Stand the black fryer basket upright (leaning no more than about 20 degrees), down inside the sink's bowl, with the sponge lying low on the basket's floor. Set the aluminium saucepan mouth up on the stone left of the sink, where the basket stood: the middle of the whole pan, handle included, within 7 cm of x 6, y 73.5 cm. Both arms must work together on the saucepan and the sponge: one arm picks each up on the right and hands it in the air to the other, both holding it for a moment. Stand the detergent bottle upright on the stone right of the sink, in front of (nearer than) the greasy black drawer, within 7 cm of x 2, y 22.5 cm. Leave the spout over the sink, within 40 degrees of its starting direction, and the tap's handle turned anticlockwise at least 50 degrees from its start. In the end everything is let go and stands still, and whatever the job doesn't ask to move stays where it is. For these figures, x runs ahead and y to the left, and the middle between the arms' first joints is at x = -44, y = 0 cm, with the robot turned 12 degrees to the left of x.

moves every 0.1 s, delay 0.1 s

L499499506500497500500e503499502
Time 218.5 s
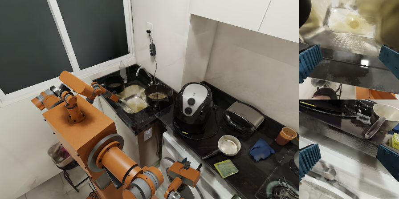C542 R563745377561534572579472446088e483729253 L425735513536585539575499434088e363737460

R499499502 L495494524499487500500e514494510
R499499502 L490492541497475500500e526489517
L486486553497465500500e536482523
L481480556496457499500e544475527
L479476552495453498500e548468529
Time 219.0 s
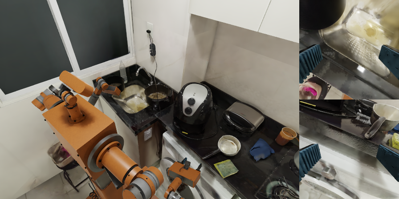C542 R563745377561534571579472446088e483729253 L418733530515588545597497474088e374731466

L479473542494452497500e550463528
L481470530494453497500e549458526
L486468519494456498500e545456524
L491469510494461498500e539456520
L495471504496469499500e532461514
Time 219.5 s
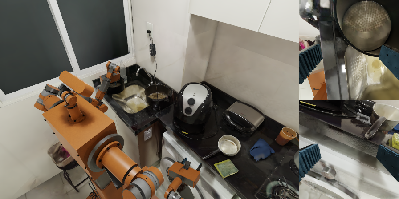C542 R563745377561534571579472446088e483729253 L407720546480593530580498560088e397712479

L499476500497477500500e523470510
L501485500499487500500e513481506
L500492502500496500500e505492502
L500497502
L500498503
